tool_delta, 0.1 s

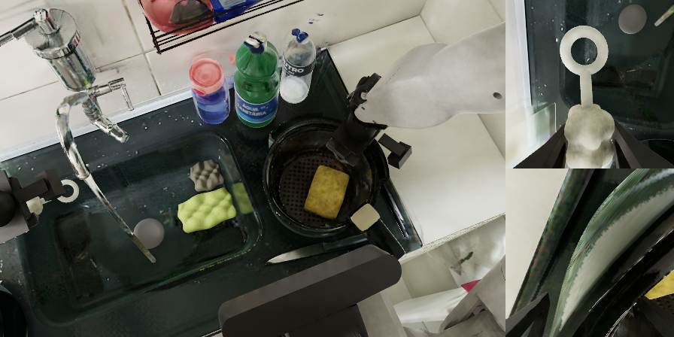R 203 943 373, -1 100 0, -64 -1 -77, 75. L -388 819 207, 4 96 26, 42 22 -88, 39. Camera 1125, 0 95 32, 100 0 0

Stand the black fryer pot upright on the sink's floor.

R498500502501501500501 L500500500500500500493
